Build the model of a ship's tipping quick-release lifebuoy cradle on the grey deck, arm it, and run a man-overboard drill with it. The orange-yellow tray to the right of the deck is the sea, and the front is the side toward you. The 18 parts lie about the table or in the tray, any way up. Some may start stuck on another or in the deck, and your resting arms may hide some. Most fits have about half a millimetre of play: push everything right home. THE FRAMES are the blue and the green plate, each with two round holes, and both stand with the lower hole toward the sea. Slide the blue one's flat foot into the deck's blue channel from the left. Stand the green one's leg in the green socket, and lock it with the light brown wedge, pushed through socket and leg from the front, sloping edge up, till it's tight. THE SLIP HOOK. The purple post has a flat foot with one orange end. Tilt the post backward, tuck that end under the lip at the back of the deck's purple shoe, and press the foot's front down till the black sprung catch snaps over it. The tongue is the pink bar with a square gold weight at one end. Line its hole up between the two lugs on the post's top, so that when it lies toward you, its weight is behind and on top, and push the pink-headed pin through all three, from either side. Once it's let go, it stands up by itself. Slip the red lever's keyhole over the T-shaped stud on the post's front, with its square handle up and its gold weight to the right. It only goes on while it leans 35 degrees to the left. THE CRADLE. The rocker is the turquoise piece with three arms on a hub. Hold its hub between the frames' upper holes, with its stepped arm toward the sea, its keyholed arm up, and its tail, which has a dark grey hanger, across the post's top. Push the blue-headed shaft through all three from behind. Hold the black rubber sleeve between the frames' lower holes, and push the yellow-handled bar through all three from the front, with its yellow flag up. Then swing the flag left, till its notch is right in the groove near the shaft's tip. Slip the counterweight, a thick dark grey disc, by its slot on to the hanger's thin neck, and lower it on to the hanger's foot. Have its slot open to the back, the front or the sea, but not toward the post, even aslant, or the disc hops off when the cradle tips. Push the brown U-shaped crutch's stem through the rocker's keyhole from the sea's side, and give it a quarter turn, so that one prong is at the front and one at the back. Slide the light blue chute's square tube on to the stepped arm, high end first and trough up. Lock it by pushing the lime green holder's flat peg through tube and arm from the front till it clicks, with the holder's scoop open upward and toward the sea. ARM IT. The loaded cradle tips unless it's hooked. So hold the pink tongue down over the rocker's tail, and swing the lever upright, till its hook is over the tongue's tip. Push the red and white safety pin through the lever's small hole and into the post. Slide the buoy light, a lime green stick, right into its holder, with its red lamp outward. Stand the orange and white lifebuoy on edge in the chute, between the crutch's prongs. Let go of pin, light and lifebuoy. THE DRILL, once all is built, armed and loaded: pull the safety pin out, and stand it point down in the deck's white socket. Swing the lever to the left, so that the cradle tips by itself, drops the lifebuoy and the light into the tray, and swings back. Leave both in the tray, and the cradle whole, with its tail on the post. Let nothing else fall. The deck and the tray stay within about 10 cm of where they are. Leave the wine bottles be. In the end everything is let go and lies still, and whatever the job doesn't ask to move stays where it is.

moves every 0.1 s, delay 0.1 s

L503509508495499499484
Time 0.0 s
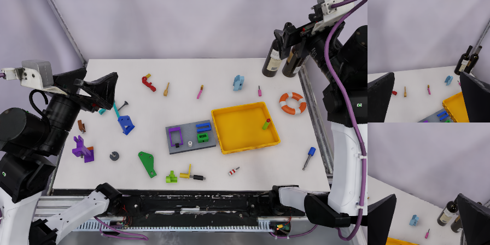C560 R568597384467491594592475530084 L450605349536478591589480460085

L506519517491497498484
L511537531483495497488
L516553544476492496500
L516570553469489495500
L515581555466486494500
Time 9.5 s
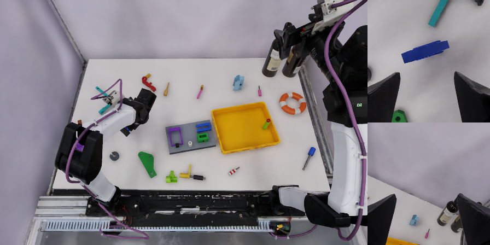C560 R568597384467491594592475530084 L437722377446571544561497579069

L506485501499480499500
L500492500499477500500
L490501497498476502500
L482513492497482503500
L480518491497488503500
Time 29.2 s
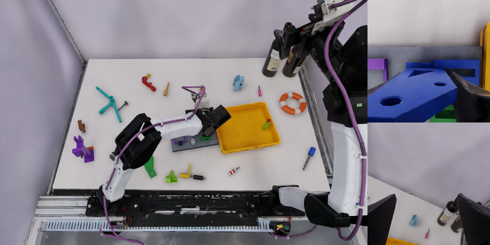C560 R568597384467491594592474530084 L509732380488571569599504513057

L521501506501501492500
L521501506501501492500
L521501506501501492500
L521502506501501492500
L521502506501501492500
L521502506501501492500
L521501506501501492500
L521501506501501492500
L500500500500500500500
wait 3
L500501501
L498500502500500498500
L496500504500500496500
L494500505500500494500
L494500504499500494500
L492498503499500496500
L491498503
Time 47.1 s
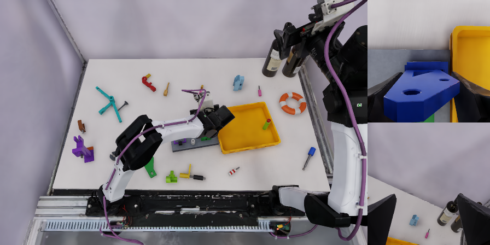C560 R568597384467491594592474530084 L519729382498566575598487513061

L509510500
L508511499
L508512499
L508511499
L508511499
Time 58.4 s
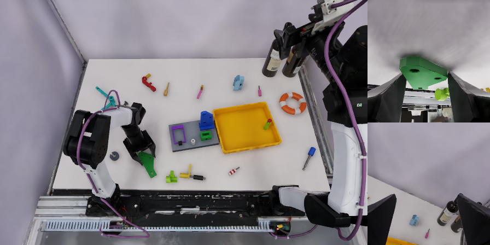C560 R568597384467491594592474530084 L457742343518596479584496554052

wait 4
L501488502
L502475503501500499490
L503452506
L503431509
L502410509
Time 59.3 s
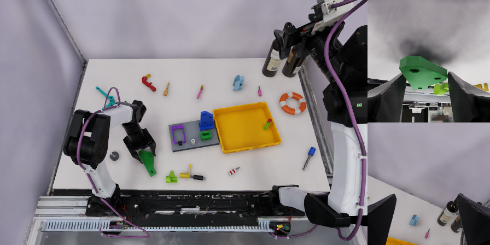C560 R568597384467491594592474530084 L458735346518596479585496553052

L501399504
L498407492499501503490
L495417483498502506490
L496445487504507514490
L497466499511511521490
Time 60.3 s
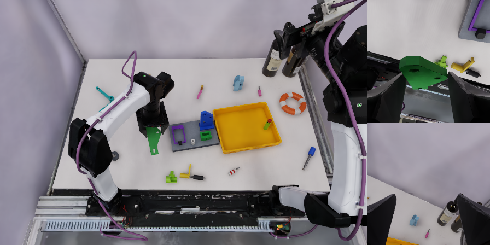C560 R568597384467491594592474530084 L471707358484598514597512521052

L566484569561509514490
L576471557563506507490
L581461545563505501490
L581453530561502494490
L580447518559500489490
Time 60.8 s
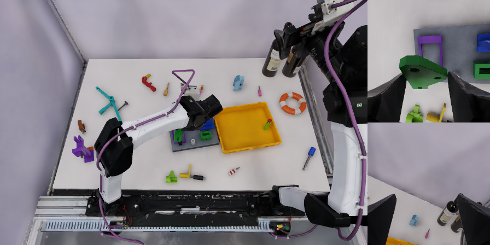C560 R568597384467491594592474530084 L500708370482570569598519506052

L567449507553498486490
L557451500547496483490
L535465502536494484490
L517480505527492486490
L500498511517491490490
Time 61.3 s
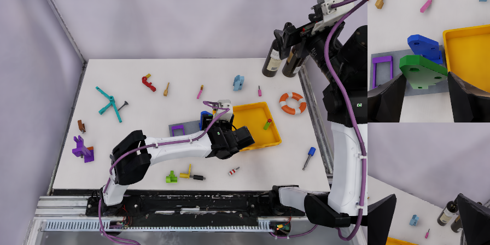C560 R568597384467491594592474530084 L524702366495537593600505503052

L490512514511491494490
L490514513509492495490
L491510512508493495490
L492500512509493494490
L492494512509493494490
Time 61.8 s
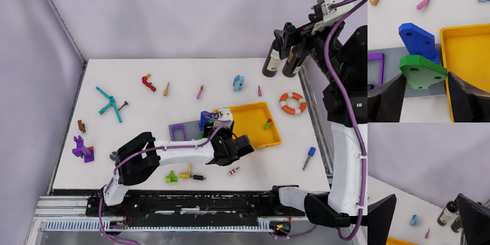C560 R568597384467491594592474530084 L524711366494534594600504505052

L491490512508494495490
L491489512508494495490
L492489512508494495490
L492490512507494494490
L491490512507494494490
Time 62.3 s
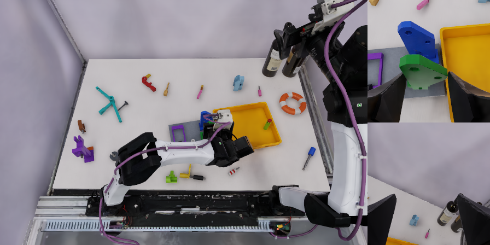C560 R568597384467491594592474530084 L524711366494533594600505505052

L491490512507494494490
L492490512506494495490
L494490510505495495490
L495490509503496496490
L496492504502498499490
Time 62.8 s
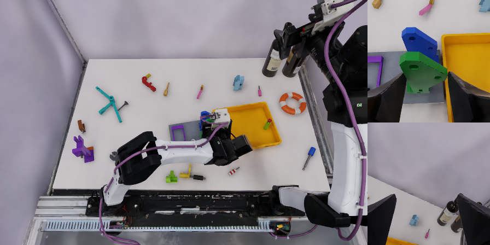C560 R568597384467491594592474530084 L521710370489528595599499512052

L501494495
L503495493
L503495493
L503495494
L502496495
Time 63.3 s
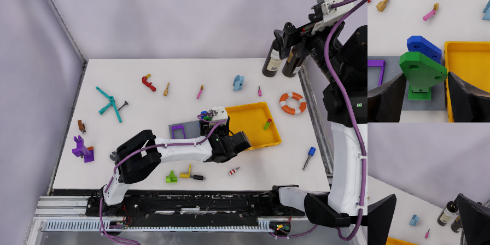C560 R568597384467491594592474530084 L521710370489527596599499512052

L500496497
L500497499
hold
hold
hold
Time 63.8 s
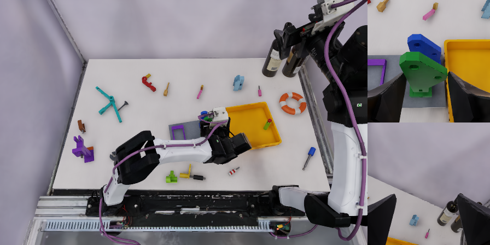C560 R568597384467491594592474530084 L521709369489528596599500511052

L502499501
L502499501
L502499501
L502499501
L502499501
L502499501
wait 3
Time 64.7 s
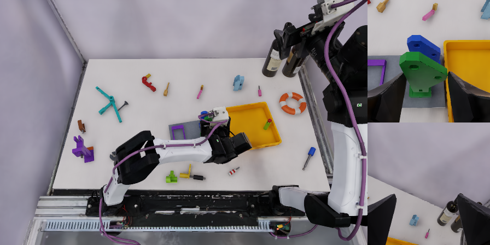C560 R568597384467491594592474530084 L521709369489527596599499511052

hold
L501502500501500500490
L502503499502500500490
L501505499504499501490
L500508498507499502490
L498510498507498503490
L496514497506498504490
L494515498504498505490
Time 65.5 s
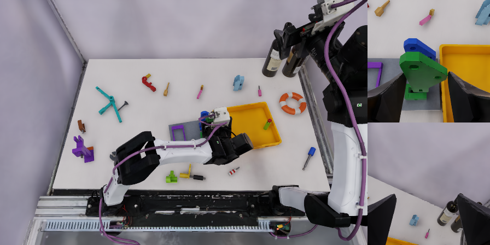C560 R568597384467491594592474530084 L523706370490522597599496512052

L494517498502499505490
L493519498501499506490
L494519497500499506490
L493519497500499506490
L494518497500500505490
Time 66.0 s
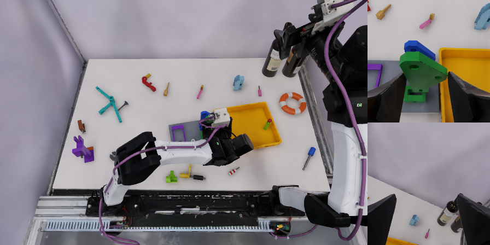C560 R568597384467491594592474530084 L523707370488520597599497513052

L495513498499500504490
L498504499
L502498501
L502498500
L502498500
L502498500
L502498500
L502498500
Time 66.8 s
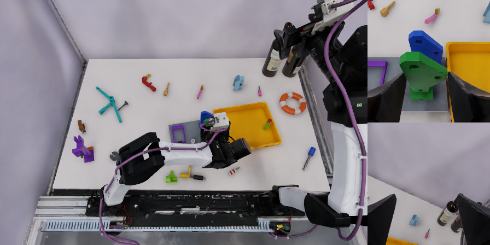C560 R568597384467491594592474530084 L521711369487520597599501513052

L502498500
L502498500
L502498500
L502499500
hold
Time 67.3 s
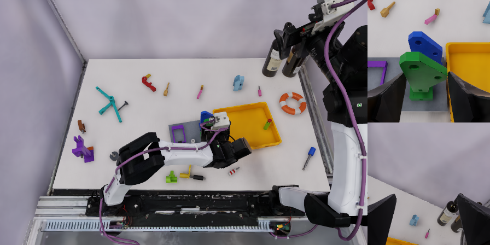C560 R568597384467491594592474530084 L521711369487520597599501513052

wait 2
L501502501
L500502501
L500505501
L500507502
L499508502500499499490
L498509502
L497508502
L497507502
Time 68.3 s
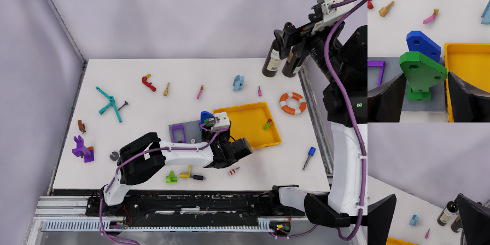C560 R568597384467491594592474530084 L522711369487519597599499513052

L497507502
L498507501
L497507501
L498506501
L498506501
L498506501
L499506500
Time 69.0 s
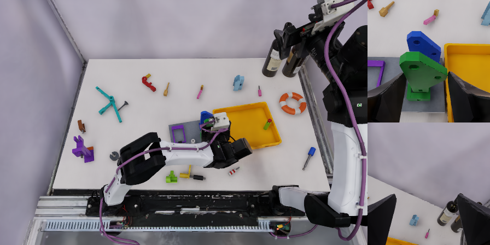C560 R568597384467491594592474530084 L521711369487519597599498514052

L499506500
L499506499
L499506499
L499506499
L499506499
L499506499
L499505499
L499505499
L499505499
L497502499
L494499500
L494498500
L494498500
L496500500498501502490
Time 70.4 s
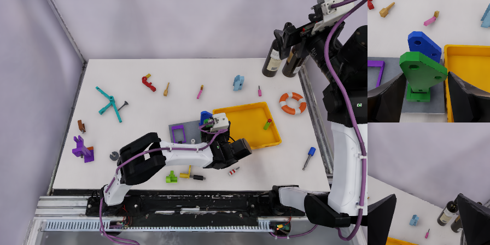C560 R568597384467491594592474530084 L521711369486517598599497514052

L496502500498501502490
L497504500498501503490
L498506500497501503490
L498506500497501503490
L498506500497501503490
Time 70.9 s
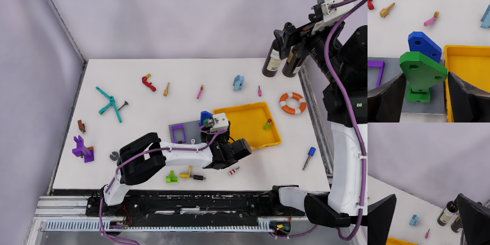C560 R568597384467491594592474530084 L521711369486517598599497514052

L499506500497501503490
L499506500497501502490
L499506500497501502490
L499506500497501503490
L499506500497501503490
L499505500497501503490
L499505500497501502490
L499505500497501502490
L499505500497501503490
L499505500497501503490
L499505500497501503490
L500502500499501501490
L501498500500500500490
L500496501499501501490
L499494501498501502490
L499493500497501503490
L498492500497501503490
L499492500497501503490
L499492500497501502490
L499492500498501502490
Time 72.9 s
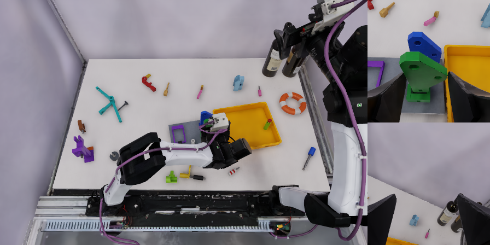C560 R568597384467491594592474530084 L521711369486518598599497514052

L499492500498501502490
L499492500498501502490
L499492500498501502490
L499492500
L499492500
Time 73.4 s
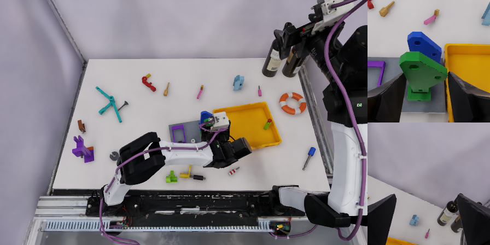C560 R568597384467491594592474530084 L521711370487520597599499514052

L499492500
L500492500
L501490500502499498490
L501490500503499498490
L500490500503499498490
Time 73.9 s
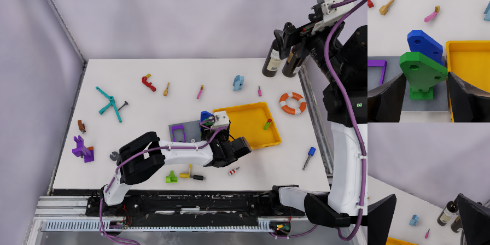C560 R568597384467491594592474530084 L521712370487522597599501513052

L500491501503499498490
L500491501503499498490
L501495500501500499490
L502499501499501500490
L502496500500500499490
